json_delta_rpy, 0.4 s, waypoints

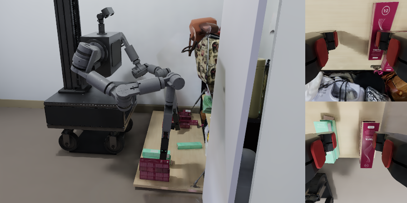R 440 -404 161, -9 1 -100, 1 -100 -1, 106. L 518 208 49, 20 0 -98, 5 100 1, 106. Camera 516 -1777 973, -10 93 -34, 99 10 0

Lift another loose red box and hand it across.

{"right": {"position": {"x": 43.0, "y": 114.2, "z": -1.5}, "rotation": {"roll": 0.8, "pitch": -9.0, "yaw": 3.8}}, "left": {"position": {"x": -22.5, "y": 24.0, "z": 27.2}, "rotation": {"roll": -0.2, "pitch": -0.9, "yaw": 0.9}}}
